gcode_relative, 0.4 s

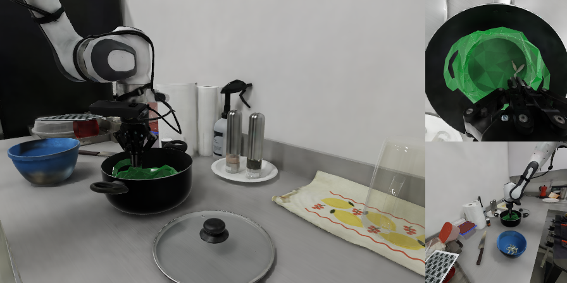R 572 33 99, -5 -3 -100, -48 88 0, 6. Camera 239 -596 368, 68 68 -29, 71 -70 2

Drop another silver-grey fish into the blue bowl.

G91 G1 X-0.2 Y4.0 Z16.0 A0.3 B-1.5 C-0.1 S0.1
